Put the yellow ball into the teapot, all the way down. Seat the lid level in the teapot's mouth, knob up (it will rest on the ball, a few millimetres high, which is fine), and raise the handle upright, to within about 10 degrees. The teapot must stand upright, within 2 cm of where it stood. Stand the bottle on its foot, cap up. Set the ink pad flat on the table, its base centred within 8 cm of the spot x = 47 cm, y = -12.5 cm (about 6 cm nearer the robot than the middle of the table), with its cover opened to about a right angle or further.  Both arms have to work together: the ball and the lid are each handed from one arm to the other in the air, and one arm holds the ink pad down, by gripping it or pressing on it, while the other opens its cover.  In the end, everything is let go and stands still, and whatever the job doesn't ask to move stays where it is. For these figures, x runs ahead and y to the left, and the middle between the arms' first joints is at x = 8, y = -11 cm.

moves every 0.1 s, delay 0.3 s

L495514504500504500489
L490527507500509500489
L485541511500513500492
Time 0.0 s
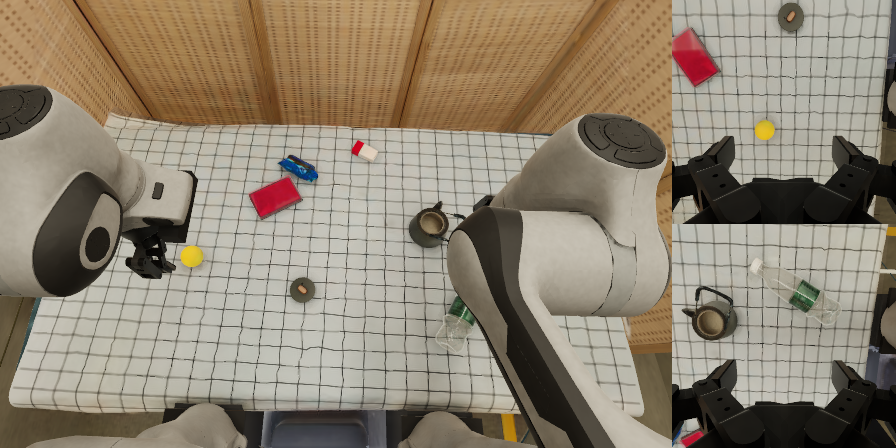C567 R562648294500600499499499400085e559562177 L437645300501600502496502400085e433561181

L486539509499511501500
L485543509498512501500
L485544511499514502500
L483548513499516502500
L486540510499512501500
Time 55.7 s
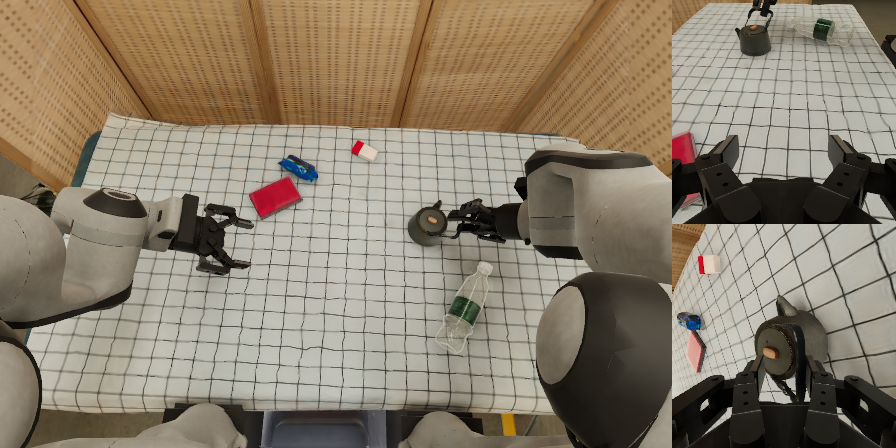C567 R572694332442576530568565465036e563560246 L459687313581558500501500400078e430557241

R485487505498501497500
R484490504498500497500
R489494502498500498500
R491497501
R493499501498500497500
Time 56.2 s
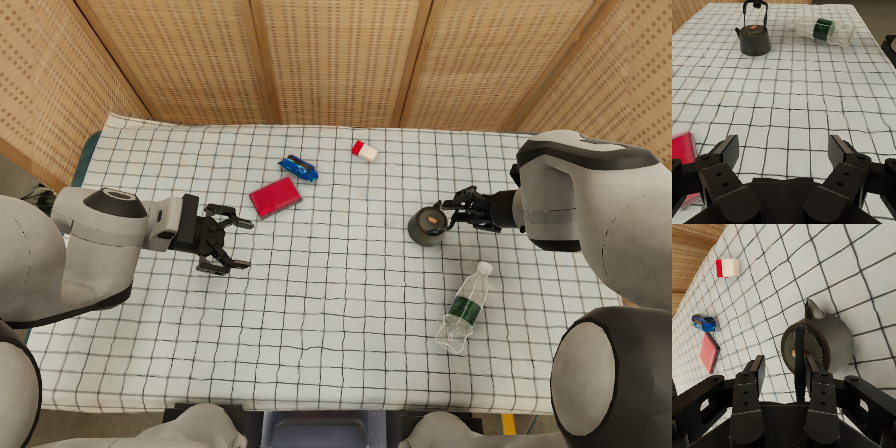C567 R567687336443576530567565465036e563558242 L459687313581558500501500400078e430557241

R496500501498501497500
R495500501498501497500
R495501502
R496501502
R496501502
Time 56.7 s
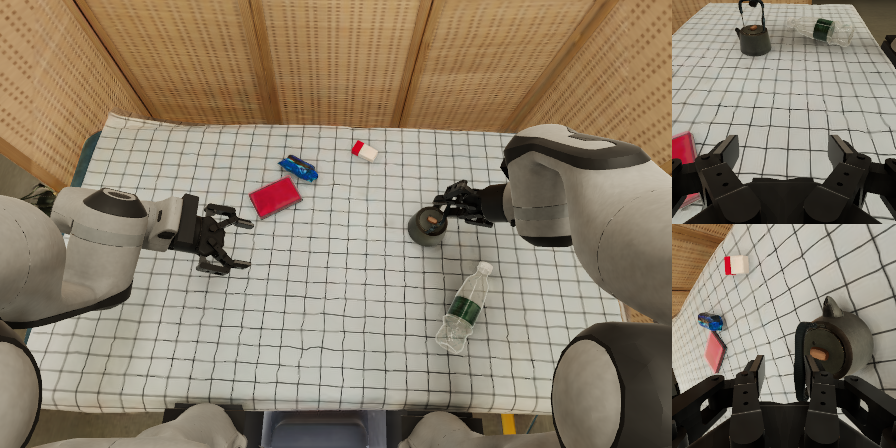C567 R562686337443576530568565465036e562558240 L459687313581558500501500400078e430557241

R496501503
R497501504
R499501503
R501501503
R502501503
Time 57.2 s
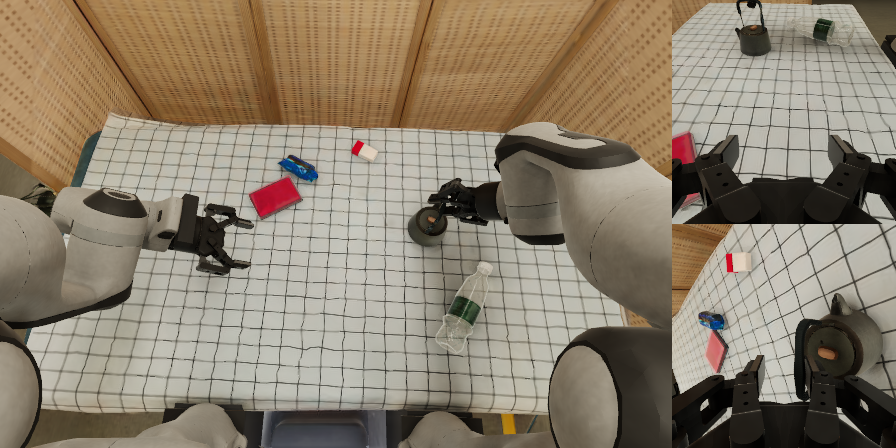C567 R560686338443577529568564465036e562558240 L459687313581558500501500400078e430557241

R503501503
R503501503
R502501502
R502500502
hold
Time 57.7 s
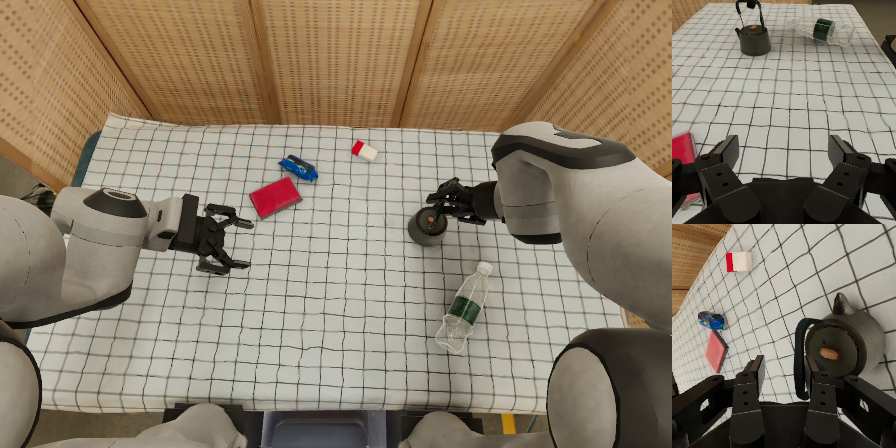C567 R559686338444577529568564464036e561558240 L459687313581558500501500400078e430557241

hold
hold
hold
hold
R505501496 L500500500500500501507
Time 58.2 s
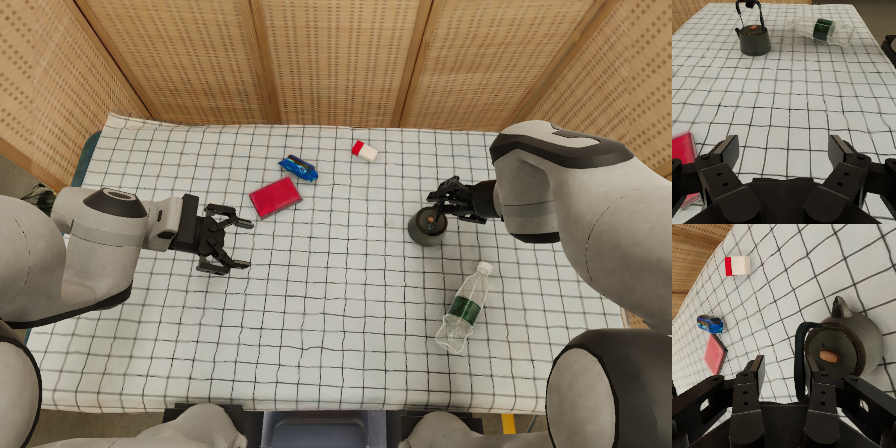C567 R560686339444578530568563463036e562558240 L459687313581558500501500400078e430557241

R510500494 L500500500500500501507
R518489490
R526477486
R527467484497503503500
R524460483495506507500
R505467480490510511500 L502505512497497507500
R489477478486513513500 L505511525494494513500
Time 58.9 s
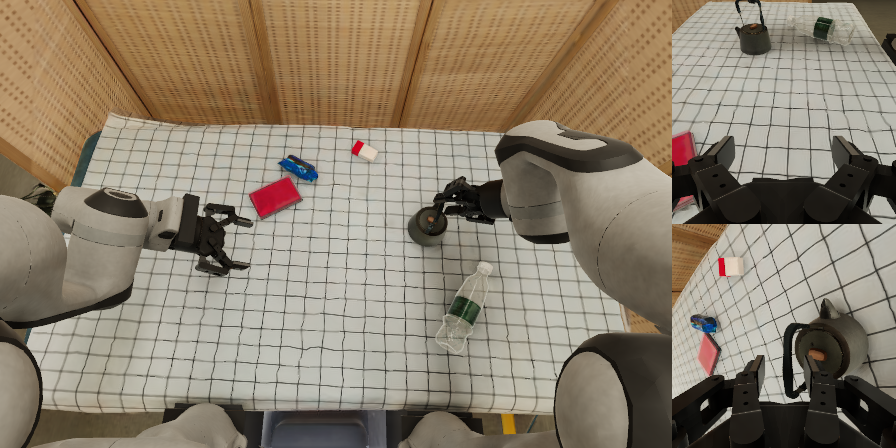C567 R566683337447580528570560462036e563557237 L459687313581559501501500400085e430557241

R475489475483514514500 L509515536492492518500
R466496472481514514500 L513516544490491520500
R462499471480515514500 L513519547489491521500
R460499471480515514500 L511523547488491522500
R460498471480515513500 L508526547488492523500
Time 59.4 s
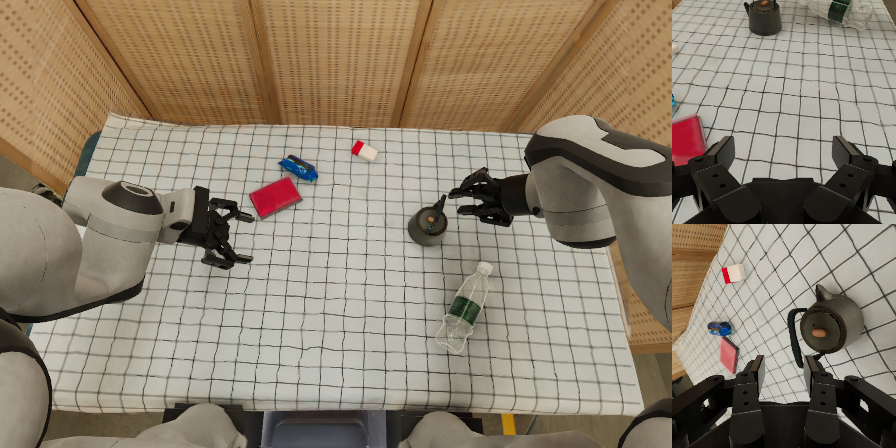C567 R565674333442577525555560442036e567555228 L460690320571570503509496400085e433557242

R459497471480516514500 L506527548488491523500
R459497471481516514500 L505528549488491523500
R458497471481516514500 L505528550489491523500
R458499472481517515500 L505529551489490523500
R458501473481517515500 L505529552489490523500
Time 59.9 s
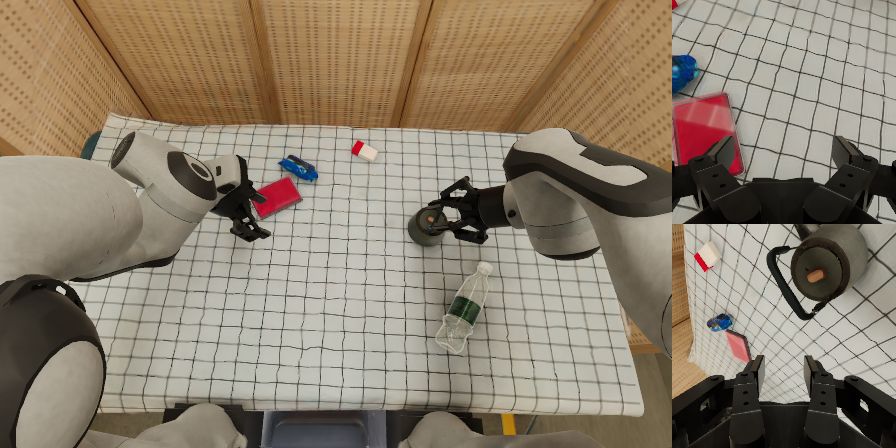C567 R552675325436575518533548419036e567554224 L465696335549587500522488403085e439561250

R459508474481517515500 L503529552489490523500
R459513474481517515500 L501529552489490524500
R462522476482516514500 L500527546489491521500
R465530478483515513500 L498524540489492519500
R473530483486512510500 L494519531491494515500
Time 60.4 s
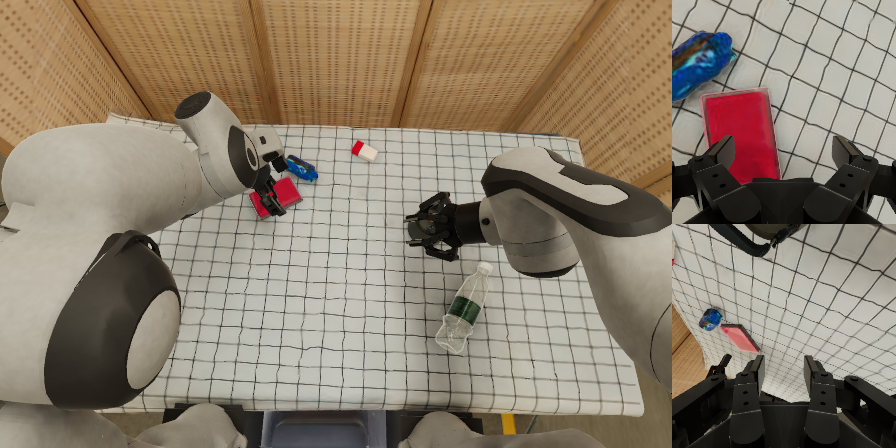C567 R538677317429569515508530405036e567554222 L470703351524597494537486408085e448569262

R478533487488510509500 L491514521493496511500
R482532491489509508500 L489509512495497507500
R484530493491507507500 L487505506496498505500
R486527494493506506500 L487502503496499504500
R489521496495504505500 L488501501496499504500
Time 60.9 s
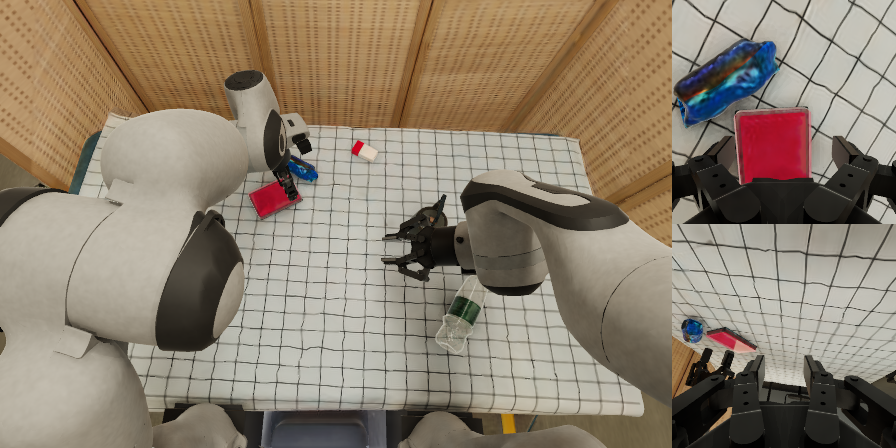C567 R529687310424563516490513401036e564555227 L472709361511599490545486412085e455577271

R490517498497503505500 L489501501496499504500
R491514500498502504500 L491501501497499503500
R492512501499502504500 L494502501498500502500
R492512502500502504500 L498502500
R492512502500502504500
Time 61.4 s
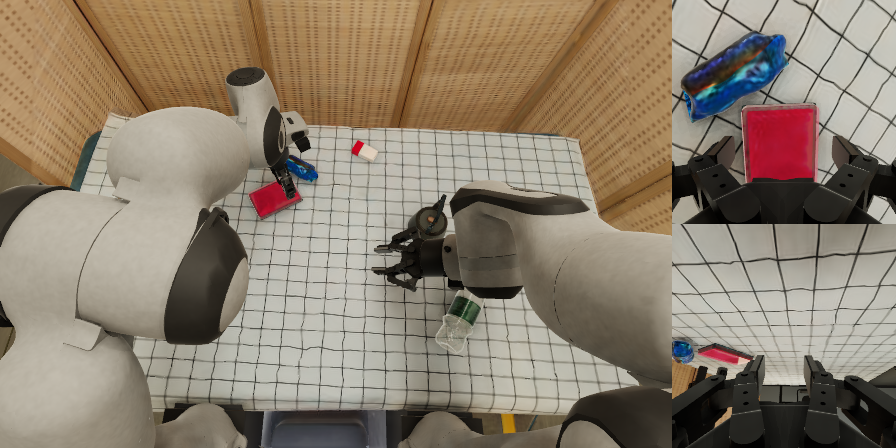C567 R526694307423562515484503401036e560556235 L470709361508599487547485413085e455579272

R492512502500502504500
R493511502500501503500
R494508503501501503500
R495505504501500503500
R496503505502500503500
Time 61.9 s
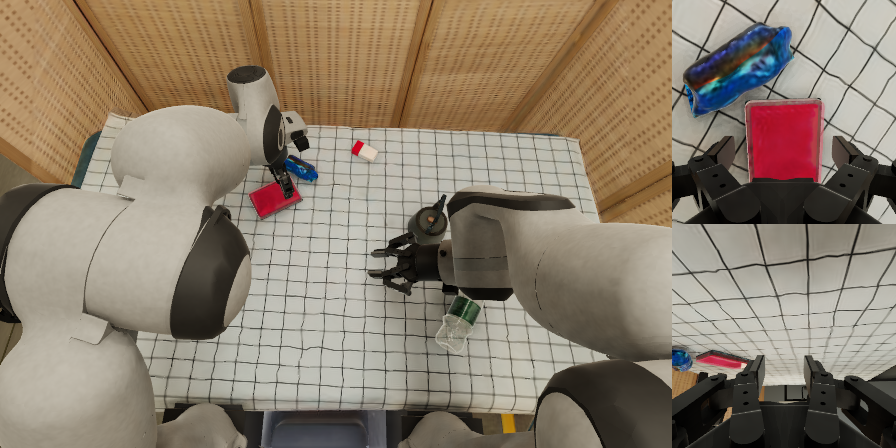C567 R524697306422561515481499402036e558557239 L469710362507599486547484413085e456580273

R496502505502500502500
R497502505502500502500
R497502504
R498502502
R499502501
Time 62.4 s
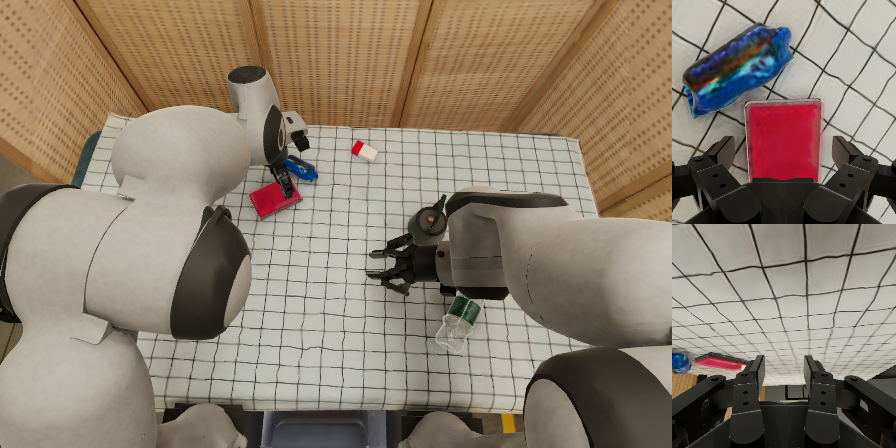C567 R523698307421560515480499402036e557558241 L469710362507599486547484413085e456580273

hold
hold
hold
hold
hold
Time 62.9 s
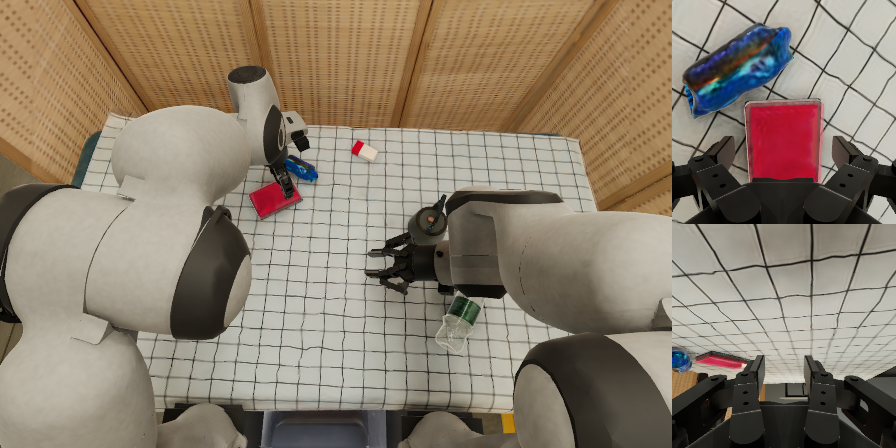C567 R523699307421559515481500402036e557558242 L469710362507599486547484413085e456580273

hold
hold
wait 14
L499507501
L499513501
L499517501
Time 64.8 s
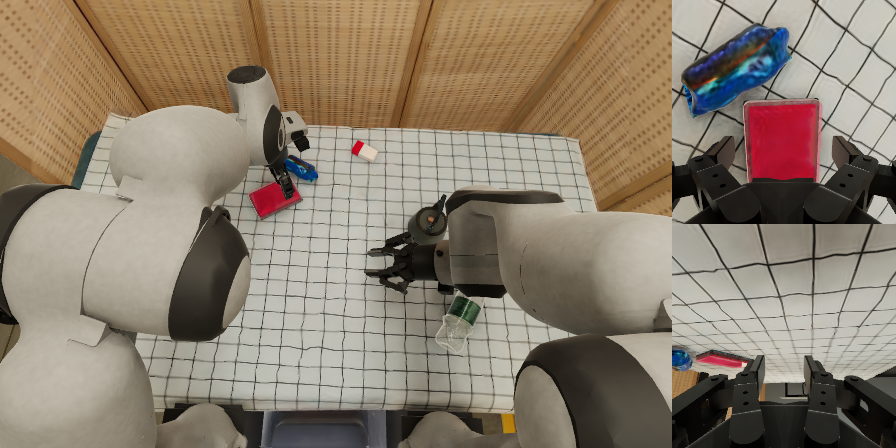C567 R523699308421559516481500402036e557558242 L469710361507599486547484413085e456579273

L499520503500499500500
L500521505
L500521506
L502517504
L504513502
L505510500
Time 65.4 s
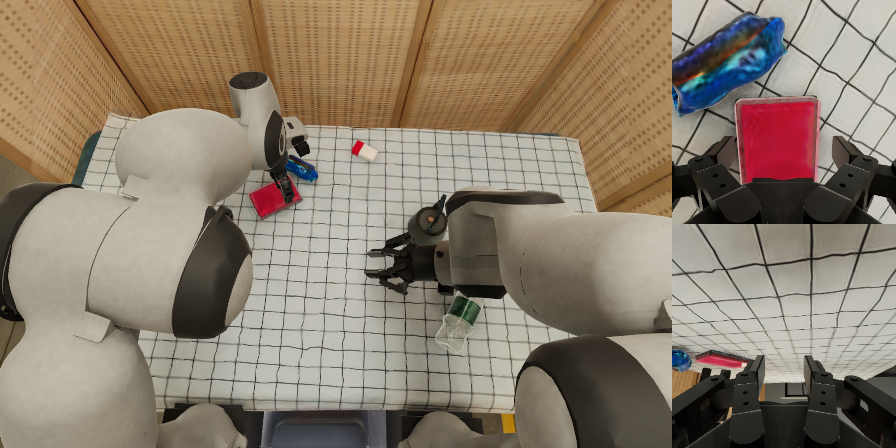C567 R523699307421559516481500402036e557558242 L469713359506599485547483413085e456580274

L506508499
L506508497503499499500
L507508495504499500500
L508508493506499501500
L508508492507499503500
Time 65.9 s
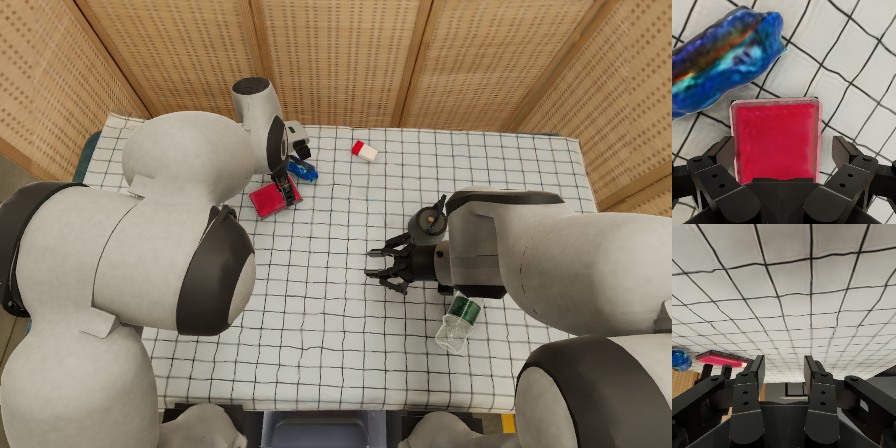C567 R523699307421559516481500402036e557558242 L469715359506599485546484413085e457581274

L508508491508498504500
L506508491509498505500
L503507493507499505500
L499506494504499504500
L498505496502499503500
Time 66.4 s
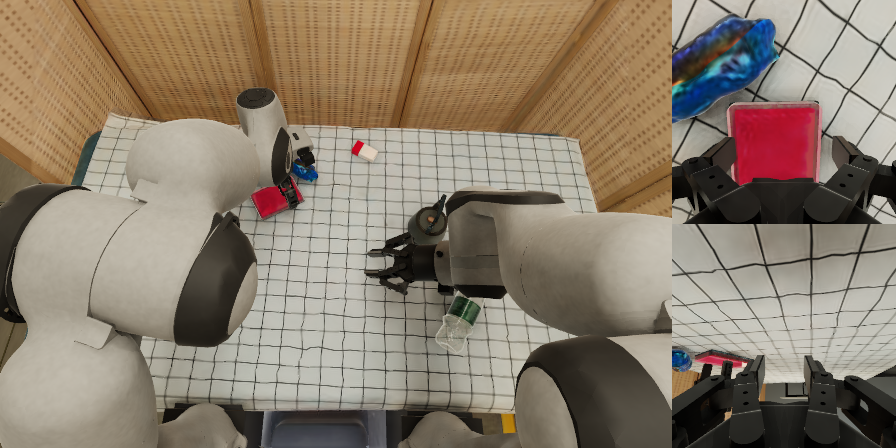C567 R523699307421559516480500402036e557558242 L472717358505600494547492412085e458579272

L496505497
L496505498
L496506498
L496506498
L496505498
